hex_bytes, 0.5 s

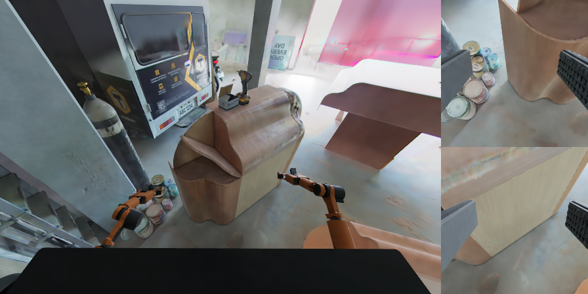R 404 752 574, 0 66 75, 100 0 0, 73. L -396 807 501, 0 66 75, 100 0 0, 72. Base. Camera 835, 1 68 74, 100 -1 0

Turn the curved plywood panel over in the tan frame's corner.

8008008008008008000038008008008008008000068F38C07F1
